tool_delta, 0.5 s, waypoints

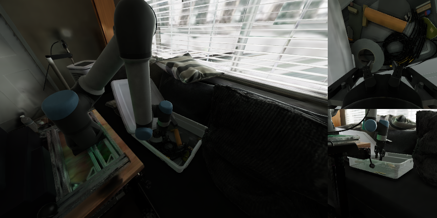R -55 649 523, -16 98 8, 44 14 -88, 60. Camera 905, -4 61 79, 100 6 0

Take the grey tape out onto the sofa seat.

R505489565500503499501
